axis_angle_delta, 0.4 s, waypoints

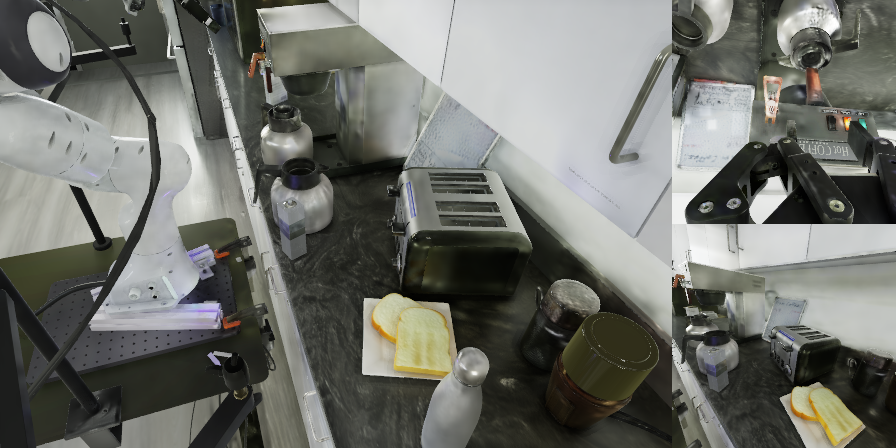R 226 319 449, 63 8 -77, -12 99 1, 49. Camera 178 -796 737, 23 72 -65, 95 -31 0

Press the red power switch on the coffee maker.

position: 5.2 6.1 -6.3; rotation: -0.04 -0.76 -0.65 9.5; gripper: 0.1
